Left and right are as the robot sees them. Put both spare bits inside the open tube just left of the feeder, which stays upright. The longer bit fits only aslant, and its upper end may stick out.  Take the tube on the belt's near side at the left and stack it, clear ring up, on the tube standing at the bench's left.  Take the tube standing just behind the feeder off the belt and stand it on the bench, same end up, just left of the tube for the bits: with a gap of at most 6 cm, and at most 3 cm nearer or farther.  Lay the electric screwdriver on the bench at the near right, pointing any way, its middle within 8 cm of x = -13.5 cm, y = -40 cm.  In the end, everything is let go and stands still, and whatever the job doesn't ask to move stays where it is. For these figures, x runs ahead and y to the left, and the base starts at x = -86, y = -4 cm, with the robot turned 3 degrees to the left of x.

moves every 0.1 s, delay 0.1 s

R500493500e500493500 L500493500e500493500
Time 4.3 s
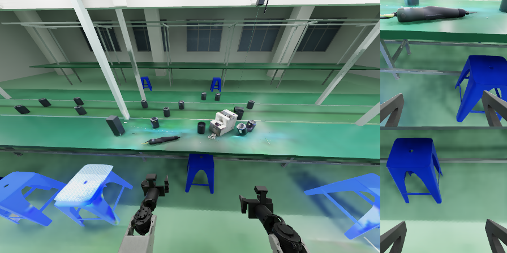C539 R574659300501562578600501497089e568641150 L454654325501531595600498499089e457649165 E500538

R500485500e500486500 L500485501e501486501
R500479500e500480499 L500478501e501480501
R500477500e500478500 L500476501e501478501
R500477500e500477500 L500476501e500478501
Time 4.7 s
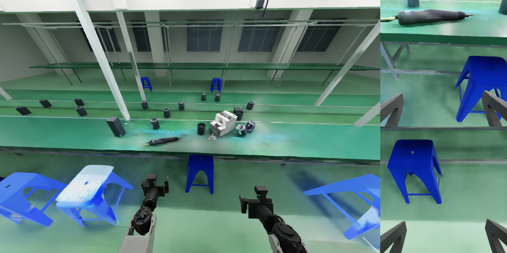C538 R574656304501562578600501498089e569639154 L453652328500532595600498500089e458647168 E500538

R500477500e500477500 L500476500e500477500
R500477500e500477500 L500477500e500477500
R500477500e500477500 L500477500e500477500
R500477500e500477500 L500476500e500478500
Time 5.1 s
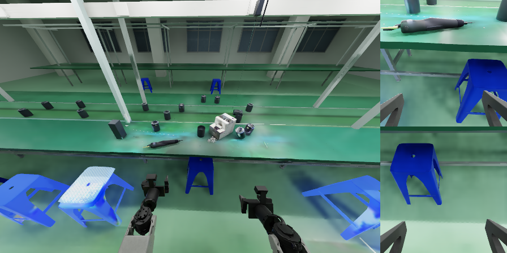C538 R575657303501562578600501498089e569639153 L455653328501532595600498500089e459647168 E500538

R500477500e500477500 L500476500e500478500
R500477500e500477500 L500476501e500478500
R500477500e500477500 L500476501e500478500
R500477500e500477500 L500477500e500477500
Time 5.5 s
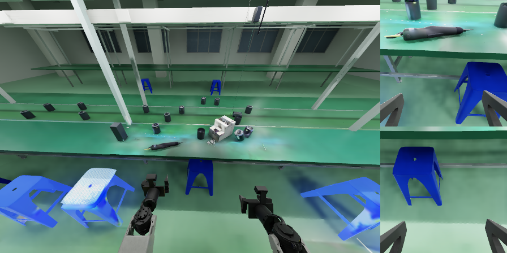C538 R577656305501562578600501498089e571638156 L456651330501532595600498500089e461646170 E500538

R500477500e500477500 L500477500e500477500
R500477500e500477500 L500477500e500477500
R500478500e499478500 L500477500e500478500
R500478500e500478500 L500477500e500478500
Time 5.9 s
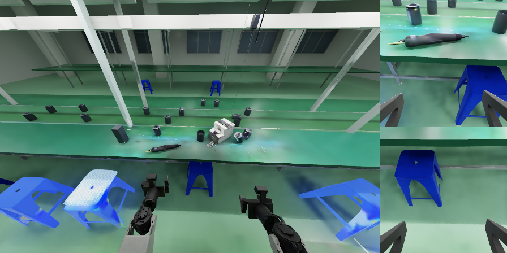C539 R578657302500562578600501499089e574640152 L458653325500532595600498501089e464647166 E500538

R500478500e500477500 L500477500e500478500
R500477500e500477500 L500477500e500477500
R500477500e500477500 L501477500e500477500
R500477500e500477500 L500477500e500477500
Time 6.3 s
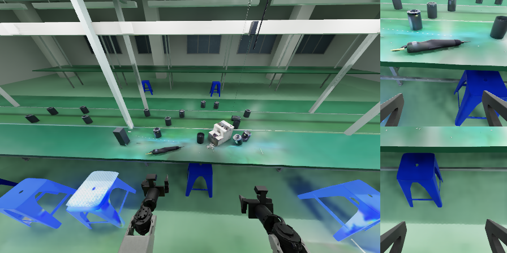C538 R576654303500562578600501499089e571636153 L455650326500532595600498501089e461644167 E500538

R500478500e499477500 L500477500e500477500
R500478500e500477500 L500477500e500477500
R500484500e500484500 L500484500e500485500
R500491500e500491500 L500491500e500492500
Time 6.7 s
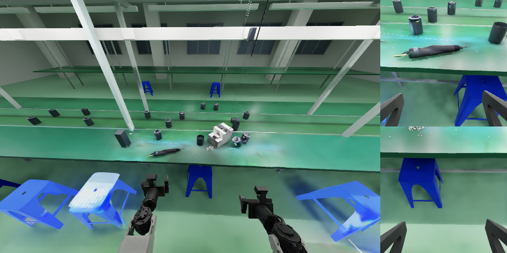C538 R574657303501562578600501498089e569640153 L454653327501532595600498500089e458648168 E500538

R500496500e500497500 L500497500e500497500
R500498500e500498500 Le500498500
Re500499500 Le500499500
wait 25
B505500500
B510500500
B514500500
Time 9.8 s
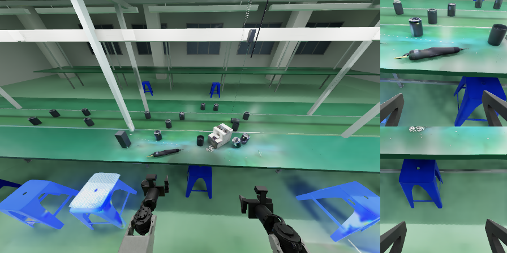C538 R574658304501562578600501497089e567640154 L454653329501531595600498499089e457648170 E500538

B518500500
B519500500
B519500500
B520501500
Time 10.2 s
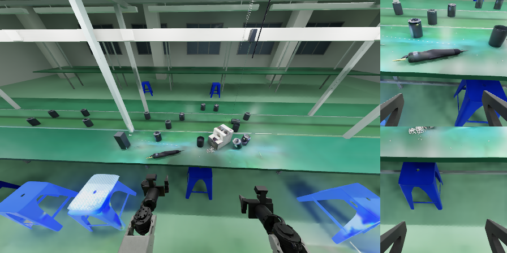C538 R574657307501562578600501498089e569640158 L454652332501531595600498500089e459647172 E500538

B520501500
B520501500
B520501500
B519501500
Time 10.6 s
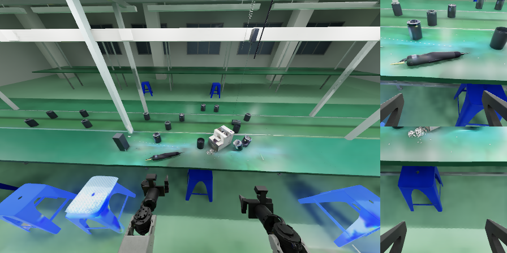C538 R577654306501562578600501497089e571636156 L457649331501531595600498500089e461644171 E500538

B519501500
B519501500
B519501500
B520501500
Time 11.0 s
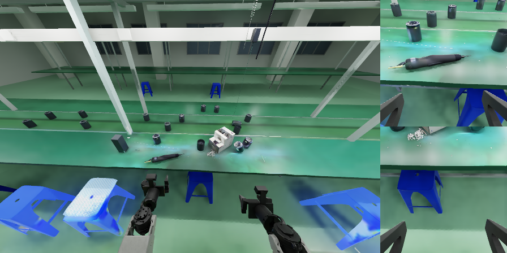C538 R577656303500562578600501499089e573638153 L457651326500531595600498501089e462646166 E500538

B520501500
B520501500
B519501500
B519501500
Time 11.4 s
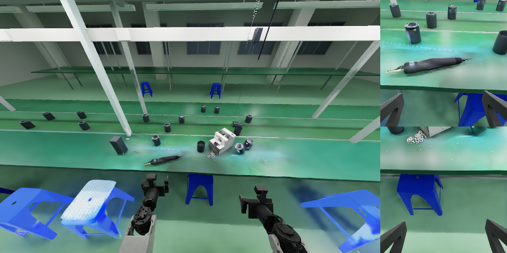C538 R575656304501562578600501498089e569639154 L455651329501531595600498500089e459646169 E500538

B519502500
B519502500
B520502500
B520502500
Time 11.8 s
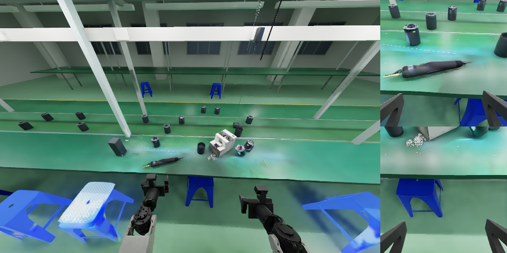C538 R575661307500562578600501498089e570644157 L455656331500531595600498500089e459651171 E500538

B520501500
B520501500
B519501500
B519501500
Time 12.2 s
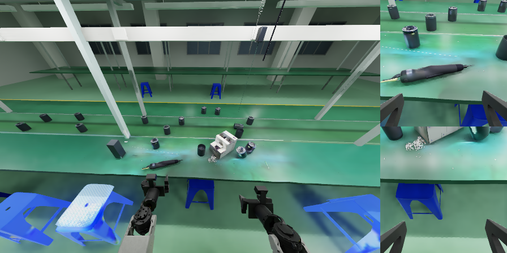C538 R576657305501562578600501498089e571640155 L456653329501531595600498500089e460648169 E500538

B519502500
B519502500
B520502500
B520502500
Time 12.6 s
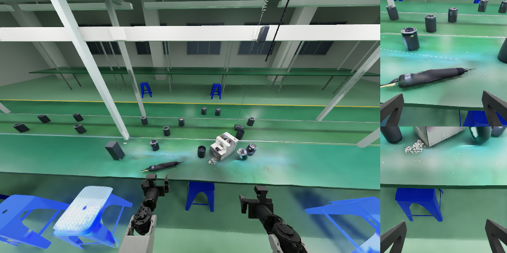C538 R577656306500562578600501499089e574638156 L456651329499531595600498501089e463646169 E500538

B520501500
B520501500
B519501500
B519501500
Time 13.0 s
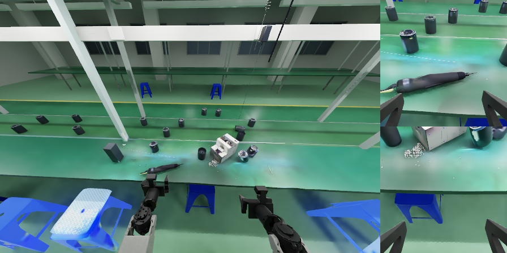C538 R579658302501562578600501498089e573640153 L458653327501531595600498500089e462648167 E500538

B519502500
B519502500
B520502500
B520502500
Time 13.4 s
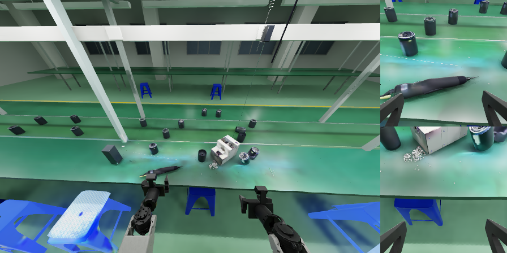C538 R578652305502562578600501496089e570634155 L458647331502531595600498499089e460642171 E500538

B520501500
B520501500
B519501500
B519502500
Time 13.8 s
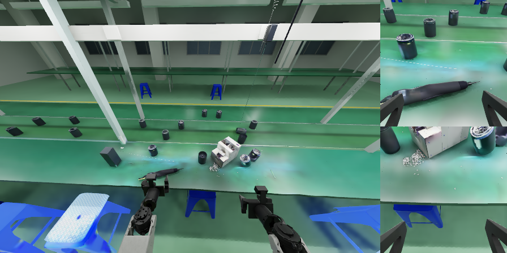C538 R573657303500562578600501499089e569639154 L453652327500531595600498501089e458647167 E500538

B519502500
B519502500
B520502500
B520501500
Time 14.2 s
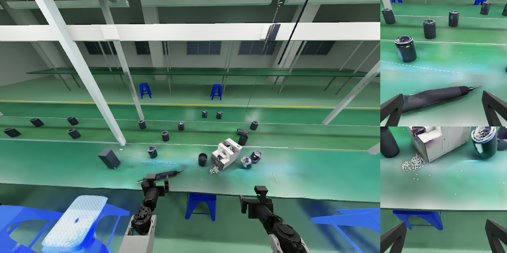C538 R575651302501562578600501498089e570634153 L455647327501531595600498500089e459642167 E500538

B520501500
B520501500
B519502500
B519502500
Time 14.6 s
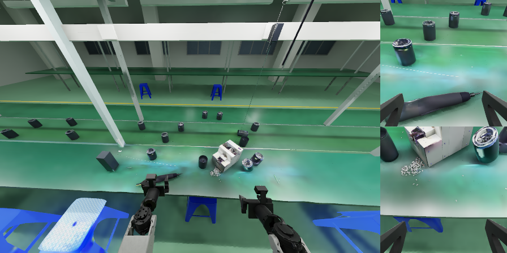C538 R575656302501562578600501497089e569638153 L455651328501531595600498499089e459646168 E500538

B519502500
B519502500
B520501500
B520501500
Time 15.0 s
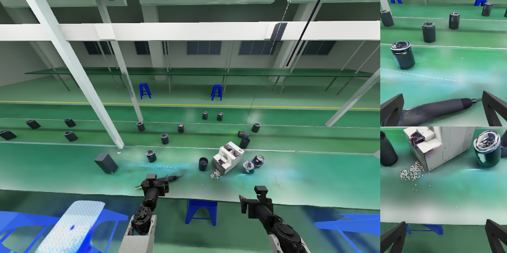C538 R574655309501562578600501498089e569637159 L454650333501531595600498500089e458645174 E500538

B520501500
B520501500
B519502500
B519502500
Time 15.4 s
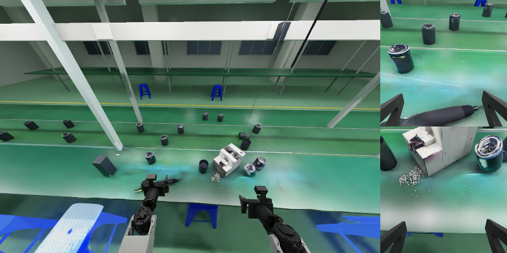C538 R576656303501562578600501498089e571639153 L455651327500531595600498500089e460646168 E500538

B519502500
B519502500
B520501500
B520501500
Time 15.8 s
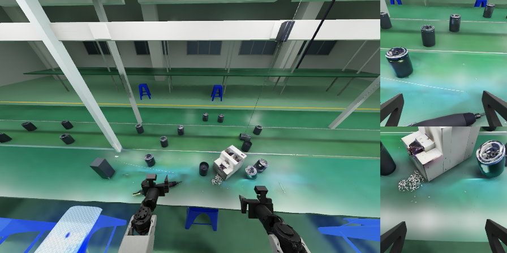C538 R577659305501562578600501498089e571641156 L457654330501531595600498500089e460649171 E500538

B520501500
B515501500
B510501500
B505501500
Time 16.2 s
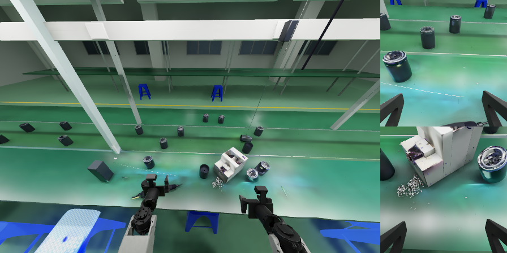C538 R574659306501562578600501498089e569642156 L454654330501531595600498500089e458649170 E500538

hold
hold
hold
R506497505 L498499507499501500500
R513495510 L495500514
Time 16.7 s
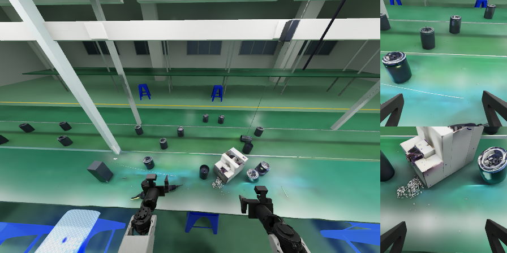C538 R574659306501562578600502498089e570642157 L454655330501532595600498500089e458650172 E500538

R530490523500498499500 L487500530497503501500
R522492519e526510523 L489499526497502501500
R531490525500499498500 L484497536497503502500
R537489532498497500500 L481500548495505502500
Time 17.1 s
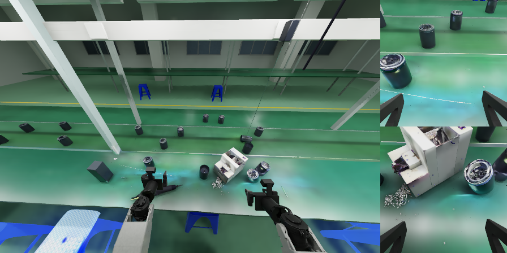C538 R583656312500562578600501500089e578646165 L450656339503536593600498497089e453653182 E500538

R554484543499498499500 L476504562493506502500
R559480549500497497500 L467498570493505503500e459505580
R563482551499496498500e603481552 L468499574492506502500e456499584
R569485561498496498500e601477563 L467500579492507502500e453492589
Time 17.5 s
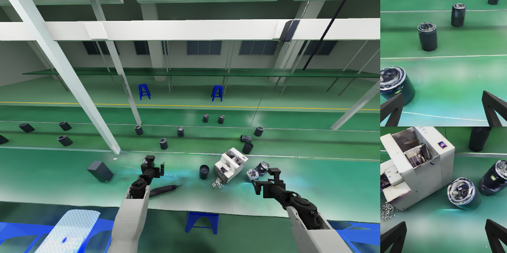C538 R596653324496563578600502503089e596648178 L443659357508544589600499491089e444656202 E500538

R578482573498496497500e599472574 L464502584491508503500e452485594
R578482586498496497500e596468585 L465504588490508503500e453478598
R578484596499496497500e590462594 L464505593489508503500e455470603
R572488605499496498500e581459601 L469510593491507503500e467468599
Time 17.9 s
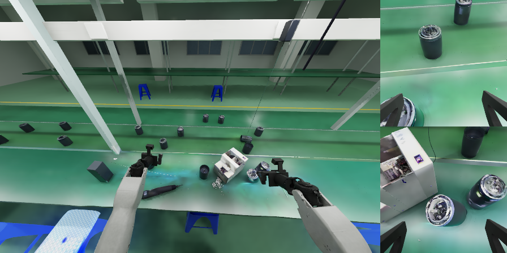C538 R610653338494565576600501507089e616644191 L436662376514551585599500484089e433655223 E500538

R565493611499496498500e571456606 L474514592493505502500e477467596
R560498615499497498500e559455610 L482519589495503502500e490467591
R558502620499497498500e547454614 L490524586497502501500e500468586
R551512618499498498500e533458612 L494521573e505471572
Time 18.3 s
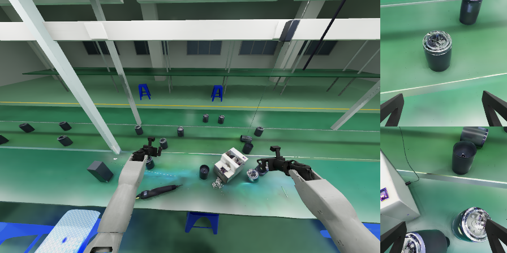C538 R620654359491566575599501511089e631637211 L431668396517557581598500480089e428649244 E500538

R547520617e520462612 L498517559e508475558
R541530614e508467609 L500509539e507482539
R535538611e496472607 L501500519e504490520
R531538599e491475597 L501495506
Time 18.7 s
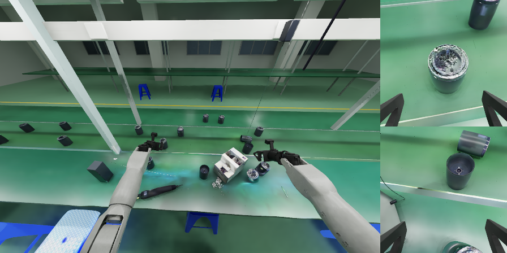C538 R624660376489567574599502513089e634633228 L430673413517558580598500479089e429643260 E500538

R526535588e488477587
R523525572e490480571
R519516555e492483555
R515507540e494486540
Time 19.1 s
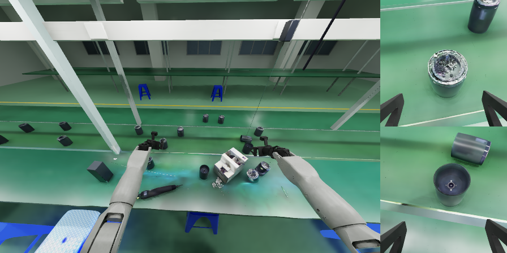C538 R628669393490567573599501513089e633630243 L430672413517557580598500479089e430642261 E500538

R509500524e496491524
R504494510
R500497502
hold
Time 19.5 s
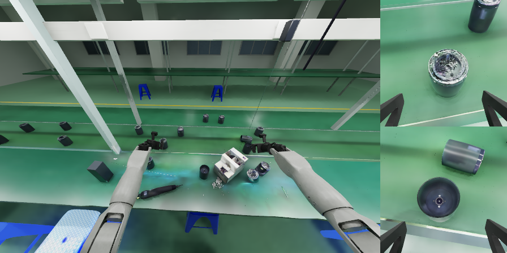C538 R632671400492567574599500512089e631628252 L430673413517558580598500479089e430642262 E500538

hold
hold
R500498500
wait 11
R498505503 L502504504
R496510507 L505510508
R490519513 L509518515
R488526517 L512519522
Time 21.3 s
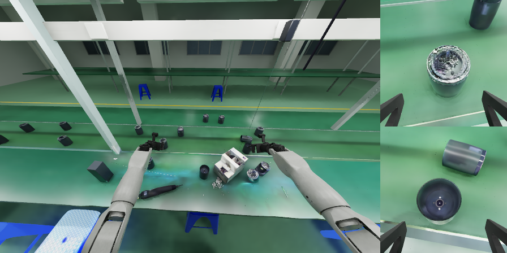C538 R631673402492567574599499512089e630628254 L431677415517558580598500479089e431642263 E500538

R489522518 L510515521
R492515517 L507509519
R496509516 L504507517
R499507516 L503506518
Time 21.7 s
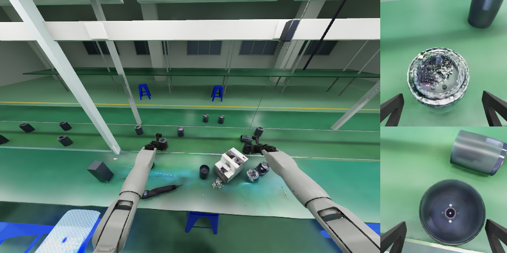C538 R627683409491567574599500513089e623629262 L435685423518558580598500478089e436638272 E500538

R500507515 L503505516
R499506513 L503503515
R496502508500500500463 L504499509500501500463
R496499504500500500463 L502497504500501500463
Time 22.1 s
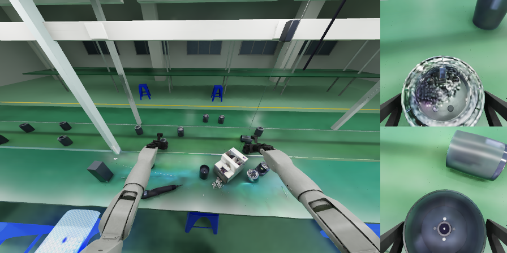C538 R628686413491567574599499512082e620628267 L436688427517558580598500479083e438634278 E500538

R499499501500500500477 L500495502500500500477
R499499500499500500483 L500497501500499500483
R499499500500500500483 L499497500500499500484
R499499501500500500483 L499497500500500500484
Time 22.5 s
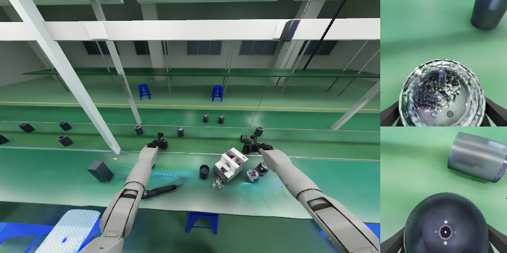C538 R628686414492567574599499512069e619628268 L436688428518558579598500478070e439633279 E500538

R500499500 L499496501
L499497501
L500498500
hold
R499490500 L500490500
R499481500 L500482501
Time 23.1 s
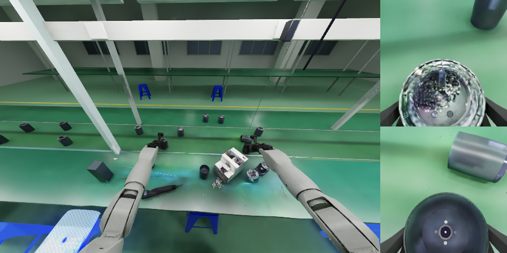C538 R628686414492567574599499512069e619628267 L437688427518559579598500478070e439634278 E500538

R502464498 L499465500
R505446498502500501490 L497451499
R512430495504500500490 L494440492
R514422492505500499490 L491438485
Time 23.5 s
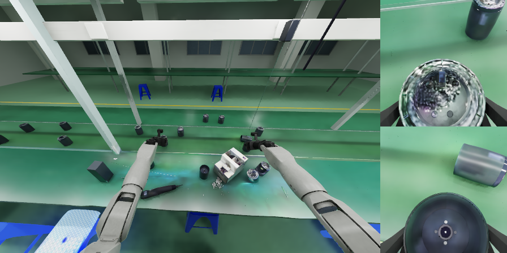C538 R625674412490568573599501513069e623627264 L437675426518559578597500477070e436636275 E500538

R509430476504499499490 L485454466
R504439462503499500490 L480473449
R498460444 L476490434
R495476434501499499490 L475497428e472521434
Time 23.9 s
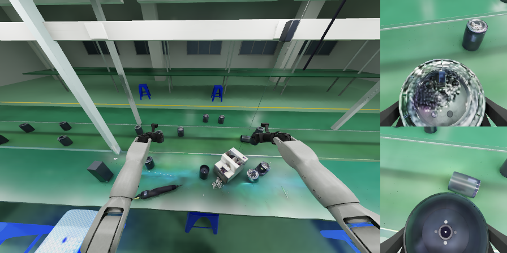C538 R628646403489563577599500513069e634625254 L432656415518557580598500478070e428640264 E500538

R481483428502498499490e525502432 L477496428e472517433
R467482420502498500490e522501426 L478494427e473513431
R450483419503498500490e515504427 L478498433e475508435
R438485418503498500490e507507430 L480505436e478505437
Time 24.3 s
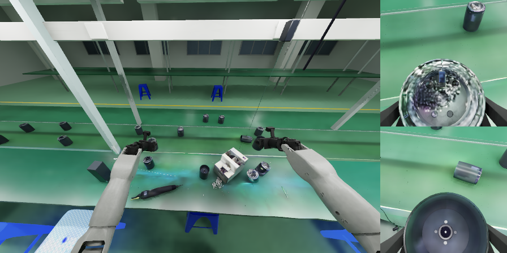C538 R623642386489562577599500514069e639627237 L425655393518558580598500478070e420646243 E500538

R420489423503498500490e497513439 L485509449e482502449
R406493428503498501490e487518450 L489511461e487500460
R397496442501498501490e475525470 L495506481
R399500459499498502490e464529491 L498499496
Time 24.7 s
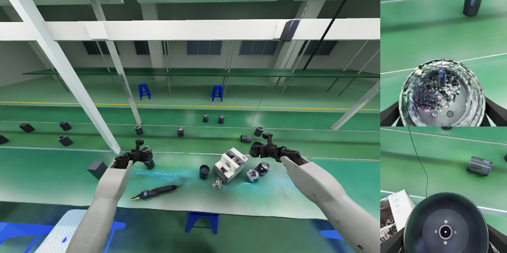C538 R603639366492560580599497513069e638631224 L419659376518559579598500478070e414648227 E500538

R412498480498498503490 L500492502
R432489496500501501490 L500494502
R436487501501503500490 L499495502e491494500
R425494498e455519526 L499496502e490493500
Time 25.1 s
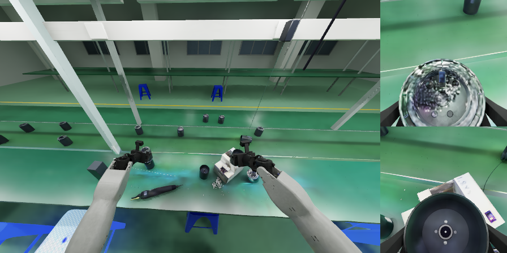C538 R570642357492564577599497513069e621643224 L420659375518559579598500478070e414647226 E500538

R417498497499500503490e451518525 L498497501
R427497501 L499498500
R436497507501503500490
R429503504499502501490
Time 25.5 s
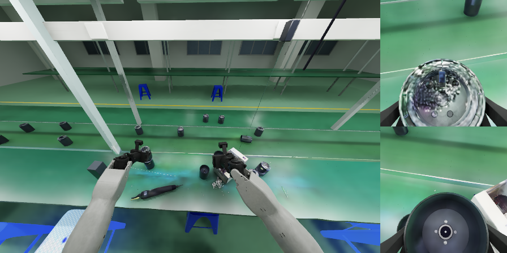C538 R540644355492564576599498512069e602651232 L419658376518559579598501478070e411646226 E500538

R424509502 Le490493498
R423509504498502501490e423509507 Le488493498
R431516504e430506501
R437527504498503501490e437503497 L496497500
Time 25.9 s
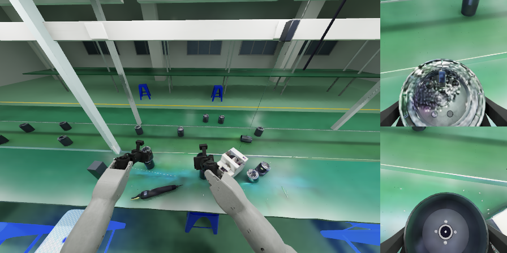C538 R515649356493566574599499511069e580655236 L420658376518559579597500477069e410645226 E500538

R448541501e459501493
R464548499
R490550500 Le489492499
R508551503500502498490e502501486 Le487491499
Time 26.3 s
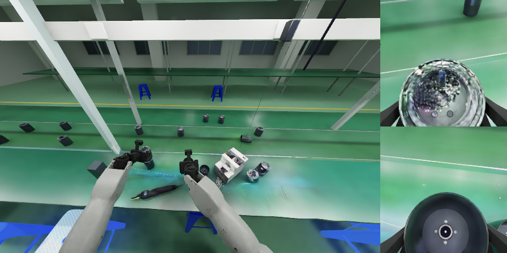C538 R495665356491567573599501511069e565656234 L419658376518558579598500478069e409645226 E500538

R509539503e498501486
R504528499 L498498501
R496511497
hold
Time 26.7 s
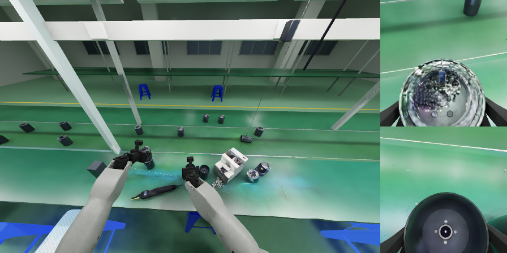C538 R498681356494569573600499509069e566657231 L419658376518559579597501478069e406644225 E500538

R502495503
R502495503
R502496502
R501496501 L499498500
